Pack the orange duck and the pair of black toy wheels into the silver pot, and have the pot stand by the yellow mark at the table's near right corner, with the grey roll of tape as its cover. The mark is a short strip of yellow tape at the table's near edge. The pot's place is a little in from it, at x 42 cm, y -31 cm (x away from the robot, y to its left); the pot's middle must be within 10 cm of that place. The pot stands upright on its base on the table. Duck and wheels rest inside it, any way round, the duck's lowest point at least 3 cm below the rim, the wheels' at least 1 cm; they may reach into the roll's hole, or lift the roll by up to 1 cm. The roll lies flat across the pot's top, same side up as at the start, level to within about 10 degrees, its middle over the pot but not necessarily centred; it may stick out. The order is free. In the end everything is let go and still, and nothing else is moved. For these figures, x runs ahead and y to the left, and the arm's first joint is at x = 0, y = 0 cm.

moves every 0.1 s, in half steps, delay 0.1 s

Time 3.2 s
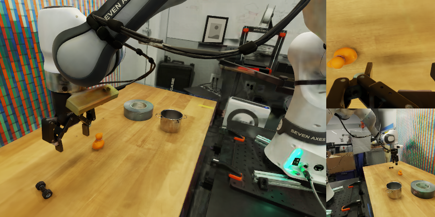C526 R448592362500600500456500410083e551465359

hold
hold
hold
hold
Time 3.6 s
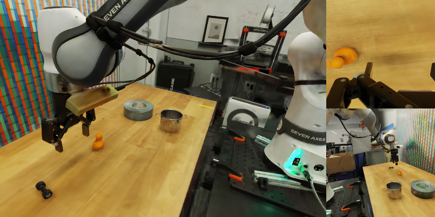C526 R448592362500600500456500410083e551466359

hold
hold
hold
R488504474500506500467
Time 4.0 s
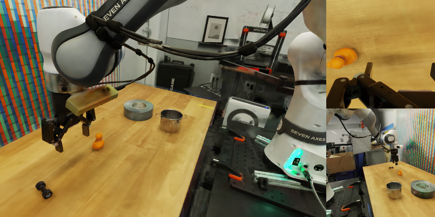C526 R449592362500600501457501410083e550466359

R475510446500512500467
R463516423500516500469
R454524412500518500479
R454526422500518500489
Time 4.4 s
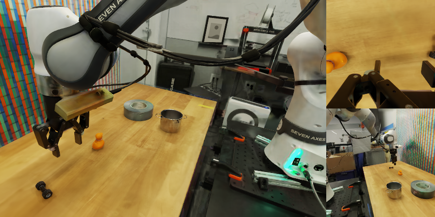C526 R446593355500600500452500413056e549468357

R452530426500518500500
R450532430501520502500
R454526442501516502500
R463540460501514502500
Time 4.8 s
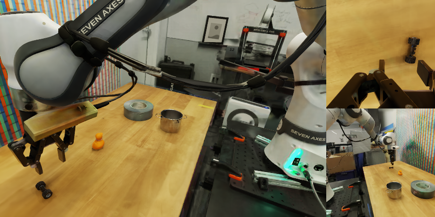C526 R441596342501600500444500417049e546476352

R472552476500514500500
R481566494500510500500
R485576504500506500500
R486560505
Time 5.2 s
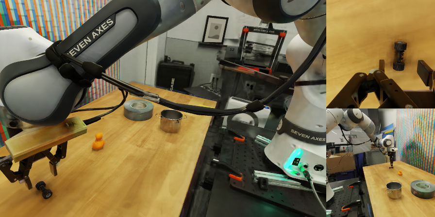C526 R439603337501600500439501420049e544483349

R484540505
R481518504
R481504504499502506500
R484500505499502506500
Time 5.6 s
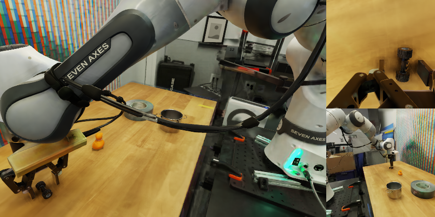C526 R439610337503600501439503421049e542488349

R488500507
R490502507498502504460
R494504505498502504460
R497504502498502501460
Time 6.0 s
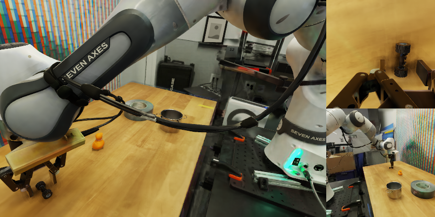C526 R437609338501600501439501421042e542489349

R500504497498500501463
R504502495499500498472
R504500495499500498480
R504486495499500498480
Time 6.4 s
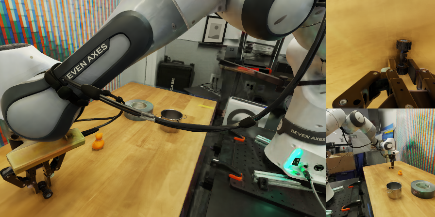C526 R436609339500600501438501422020e542489349

R504470495499500498480
R508434501
R516402511
R540382537
R572376566
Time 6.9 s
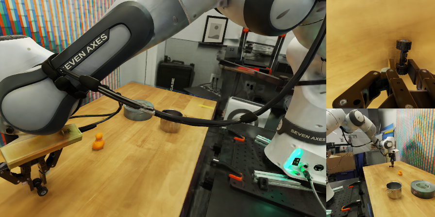C526 R434604337498600500438498422020e543486350

R596398586502498493490
R611422592504494492490
R614442590502494493490
R593462568504492495490
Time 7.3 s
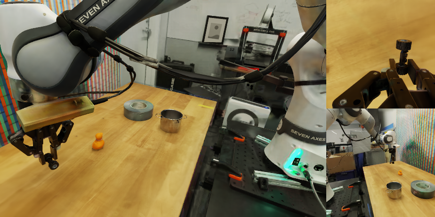C526 R441591347499600499436498423020e548473353

R590472568503492498490
R590478570503492498490
R594480580503492498490
R579480566503492498490
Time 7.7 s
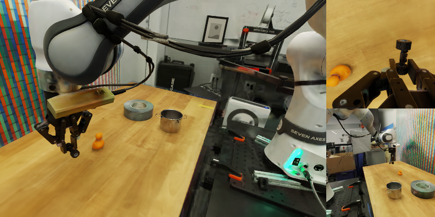C526 R450589355500600499437499423020e553464356

R581478569502492499490
R582478571503492500490
R588478579503492500490
R578480564502494499490
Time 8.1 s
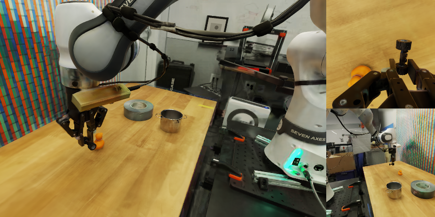C526 R458589364500600499437500422020e557458359

R579478566502494499490
R581478569502492499490
R587480577503492500490
R577480563502492499490
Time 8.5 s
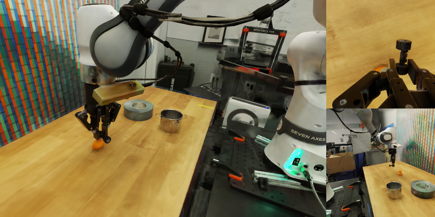C526 R466589373500600500437500422020e560454362

R578480564502492499490
R581480565500492500490
R586480573500492500490
R574482560500494500490
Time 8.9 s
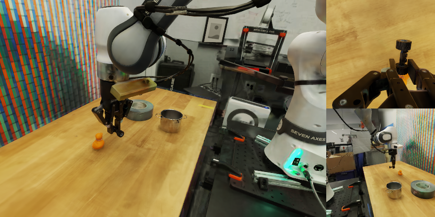C526 R474589382500600500437500422020e564450365

R577480563500494500490
R579480563501492502490
R585482571501492502490
R573482555502492499490
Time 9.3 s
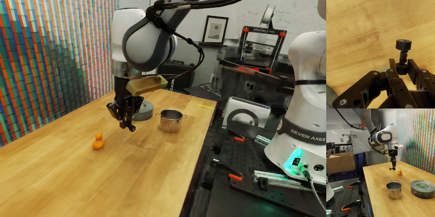C526 R482588391500600500437500422020e567447369

R576482558500492500490
R577480560500492500490
R584482570500492500490
R571482555500494500490
